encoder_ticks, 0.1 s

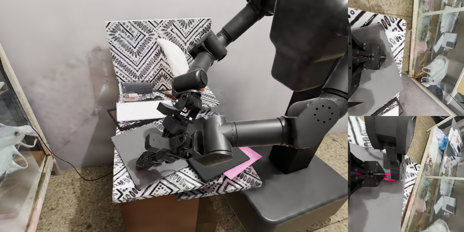R joints -51 -9 67 -63 -75 34 -37, 597 50 103, 58 20 -79, 32 -95 0, 0. L joints -45 17 -41 -54 58 37 2, 662 62 103, 58 -43 -69, -26 -90 35, 0. Camera 715 617 708, -26 -77 -58, -95 32 0
1468,1948,2808,1334,1190,2433,1628,0,1536,2244,1584,1429,2709,2465,2067,0

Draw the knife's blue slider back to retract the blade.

1484,1929,2807,1295,1180,2439,1604,0,1521,2258,1539,1433,2754,2450,2078,0
